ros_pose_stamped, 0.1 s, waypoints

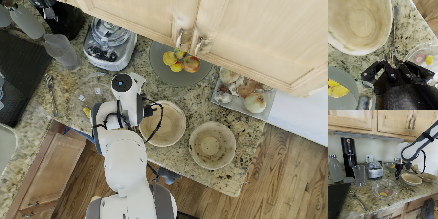R 556 287 61, 0 0 -100, -56 83 0, 28. Camera 338 79 1317, 19 5 -98, 30 -95 1
pose: {position: {x: 0.5563, y: 0.2868, z: 0.0606}, orientation: {x: 0.291, y: -0.957, z: 0.002, w: 0.001}}
gripper: {position: 0.0285}

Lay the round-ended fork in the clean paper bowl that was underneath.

pose: {position: {x: 0.5223, y: 0.2828, z: 0.0581}, orientation: {x: 0.290, y: -0.954, z: 0.066, w: -0.019}}
gripper: {position: 0.0154}
